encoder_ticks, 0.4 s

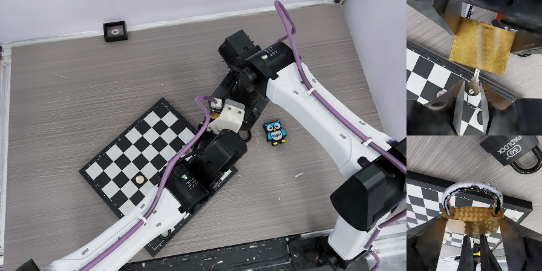R joints 23 118 104 -68 -4 68, 364 -95 113, 10 13 -99, -69 -71 -16, 66. L joints -56 106 76 -16 -25 -15, 317 -51 114, 70 -29 -65, -47 -88 -12, 18. Camera 152 0 755, 26 -4 -96, -16 -99 0
2314,3388,3232,1275,1998,2823,66,1406,3256,2911,1870,1763,1881,18

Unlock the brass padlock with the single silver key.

2314,3390,3241,1265,1989,2818,26,1399,3246,2895,1886,1746,1881,0
